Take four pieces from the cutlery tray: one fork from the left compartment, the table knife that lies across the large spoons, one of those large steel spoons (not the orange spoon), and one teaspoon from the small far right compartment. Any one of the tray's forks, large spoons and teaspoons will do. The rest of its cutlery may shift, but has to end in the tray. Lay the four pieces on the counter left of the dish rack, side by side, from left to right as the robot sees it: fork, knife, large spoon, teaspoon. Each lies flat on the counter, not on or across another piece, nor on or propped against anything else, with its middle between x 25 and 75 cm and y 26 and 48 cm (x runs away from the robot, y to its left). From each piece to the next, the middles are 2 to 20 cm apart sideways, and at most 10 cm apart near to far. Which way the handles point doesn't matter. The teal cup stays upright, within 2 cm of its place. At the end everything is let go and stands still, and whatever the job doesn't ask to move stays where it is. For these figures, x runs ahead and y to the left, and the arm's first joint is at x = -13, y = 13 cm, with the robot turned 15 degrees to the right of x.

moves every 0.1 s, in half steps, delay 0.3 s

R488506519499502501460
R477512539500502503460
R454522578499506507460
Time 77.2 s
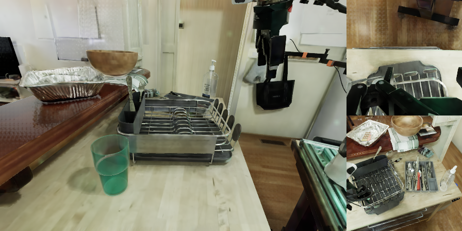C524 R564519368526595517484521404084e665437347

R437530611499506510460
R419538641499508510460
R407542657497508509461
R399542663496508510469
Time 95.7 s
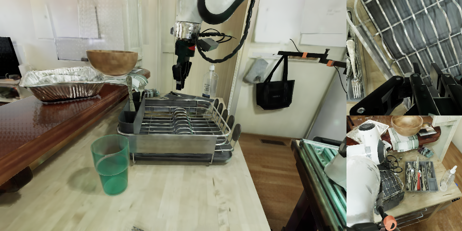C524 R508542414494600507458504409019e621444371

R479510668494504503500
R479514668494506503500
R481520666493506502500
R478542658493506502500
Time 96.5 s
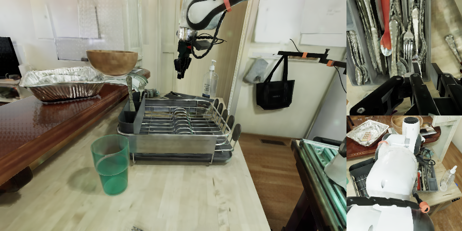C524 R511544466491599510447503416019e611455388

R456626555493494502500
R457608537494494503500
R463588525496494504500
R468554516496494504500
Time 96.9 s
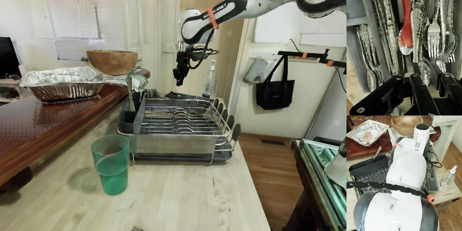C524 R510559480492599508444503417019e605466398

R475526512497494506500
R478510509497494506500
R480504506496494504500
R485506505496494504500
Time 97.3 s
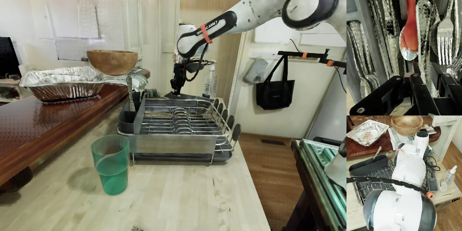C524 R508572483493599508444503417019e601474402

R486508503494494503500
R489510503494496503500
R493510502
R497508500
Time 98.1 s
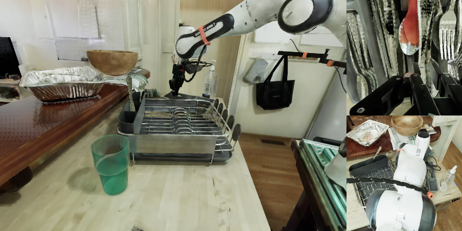C524 R505573485490599507446500416019e600477403

R503498497
R504500498
R504500498
R503500497
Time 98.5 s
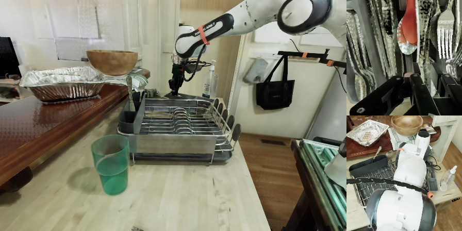C524 R505573484490599506446500416019e599478404

R503500497
R503500497
R503500497
R503500497
R503500497
R503500497
R504500498
R504500498
hold
hold
R501496499
R501496499
R500496500
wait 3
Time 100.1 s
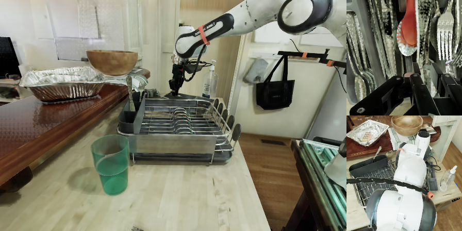C524 R505573484490599506446500416019e600478404

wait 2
R497516503
R495530506
R493528507
R489536509
R486538512
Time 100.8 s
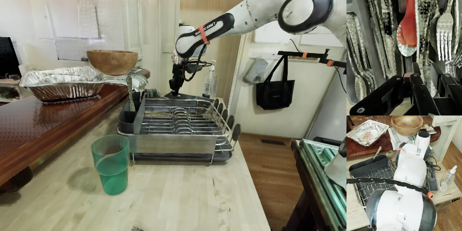C524 R505573484490599505446499416019e600477404

R485538513
R485530513
R485528513
R485526513
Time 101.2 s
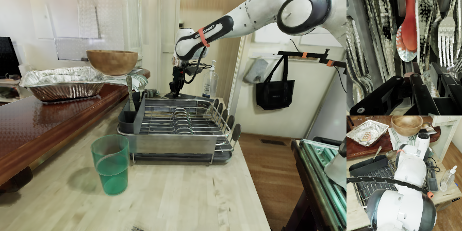C524 R506576483491600505446499416019e599478404

R483526515
R483528515
R483526515
R482524513
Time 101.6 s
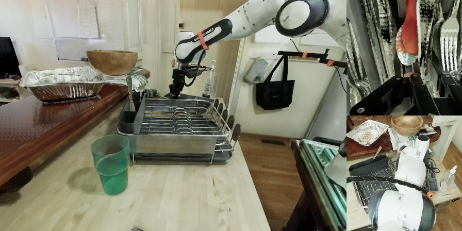C524 R506579483491600505446499416019e599480404

R482518513
R482514513
R482510513
R482510513
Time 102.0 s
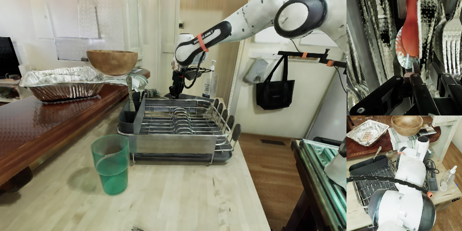C524 R506582483491600505446499416019e598481405

R485508513
R488508510
R492508509
R496508504
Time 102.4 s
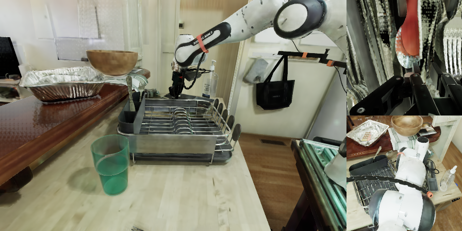C524 R505582484491599505446499416019e598482405

R499508501
R501508499
R501508499
R503508497
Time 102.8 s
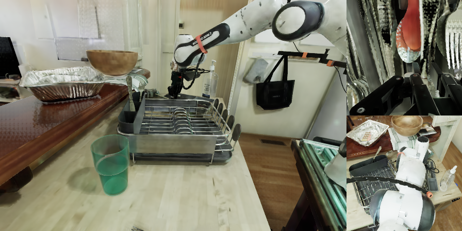C524 R504582485490599506446500416019e598483405

R503508497500500500481
R503508497499500499481
R504508498500500497485
R504508498500500497489
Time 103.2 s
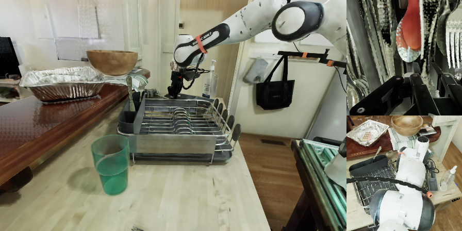C524 R503582485490599506446500416017e598483405

R504508498500500497489
R504508498500500497489
R504508498
R504508498
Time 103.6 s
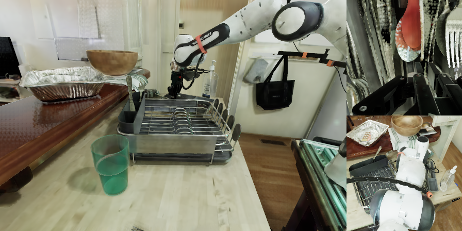C524 R503582485489599506446500416012e597483405

R504508498
R506508497
R504494498
R503480500
R503464500
R504450498
R507438496
R513430493
R515440490
R519452488
R519464488
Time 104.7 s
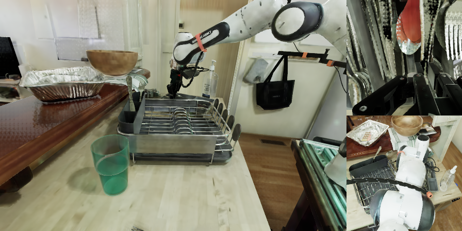C524 R502579487488599507446500416012e597483405

R519472488
R519474488
R519474488
R518474490
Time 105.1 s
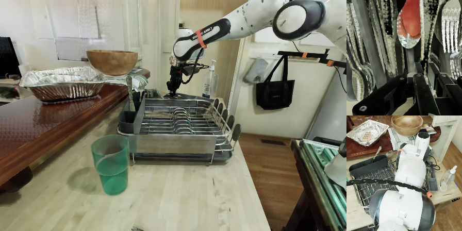C524 R502575487488599507446500416012e598482405

R514480491
R511490494
R508500494
R507506496
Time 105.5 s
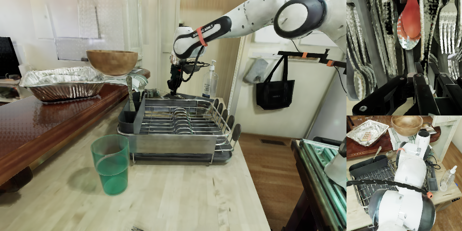C524 R503573486490599506446500416012e598481405

R503508497
R500504500
hold
R496498504
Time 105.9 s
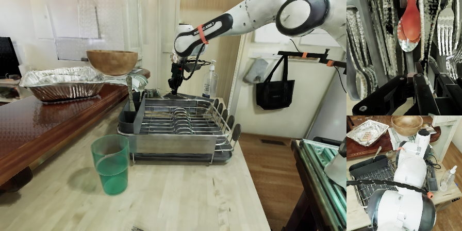C524 R504572485491599506446500416012e599479404

R496498504
R496498504
R496500504
R497500503
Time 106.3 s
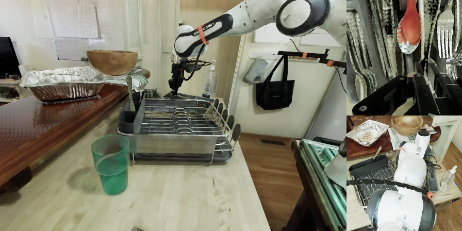C524 R505572485491599506446500416012e599479404

hold
hold
hold
hold
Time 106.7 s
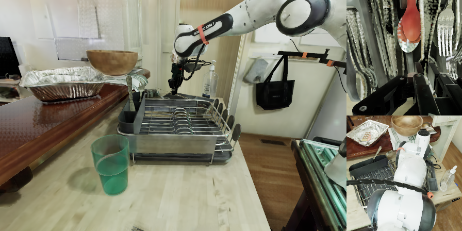C524 R504572485491599506446500416012e599479404

R511484497
R524464495
R548428487
R569398482
R585376457
R597366432
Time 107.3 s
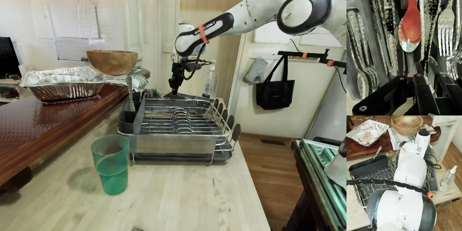C524 R505570485491599507446501416012e600477403

R590384384496492499490
R578406348494486495490
R554444315494482495490
R531472298496480493490
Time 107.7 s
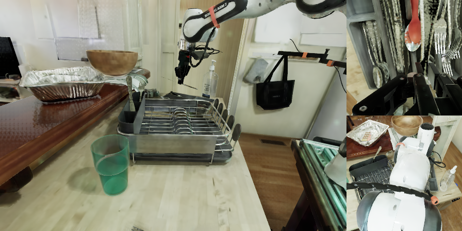C524 R513553482489599508445501417012e608463397

R517492296497482494490
R507500303498484496490
R503502313500486497490
R502498320500488497490
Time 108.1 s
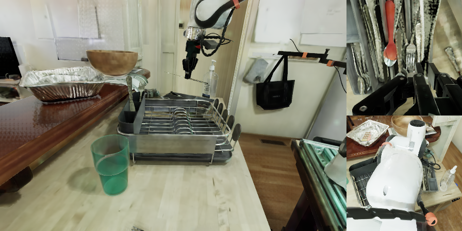C524 R519543458491599505451500413012e619449384

R499494323501488499490
R496492326501488499490
R495490325500488500490
R494490326500488500490
